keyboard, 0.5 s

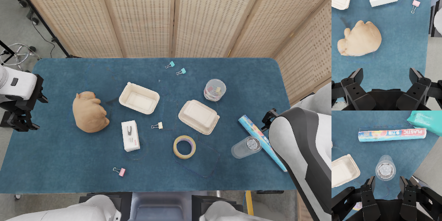R 353 570 144, 2 100 -1, 52 -1 -85, 46. L -399 541 208, 0 100 -4, -2 -4 -100, 85. Camera 846, 1 93 38, 100 -1 0

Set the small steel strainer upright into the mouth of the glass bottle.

-
